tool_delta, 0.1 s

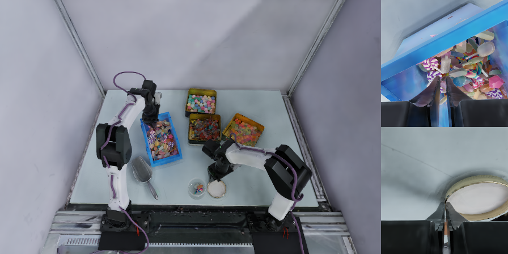R 98 932 342, 0 100 -1, 51 -1 -86, 1. L -183 848 591, 9 96 26, 99 -6 -13, 6. Camera 951, 0 83 56, 100 0 0

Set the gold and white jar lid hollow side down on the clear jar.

R500500500500500500499 L506502495498504517512
